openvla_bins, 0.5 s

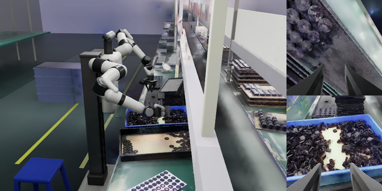R 113 95 1674, 6 2 100, 100 0 -6, 41. L 58 -43 2211, 0 94 33, -69 -24 68, 30. Camera 824, 0 -94 -34

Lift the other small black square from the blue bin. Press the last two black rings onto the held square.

144 153 115 80 125 128 118 120 144 77 128 138 133 85
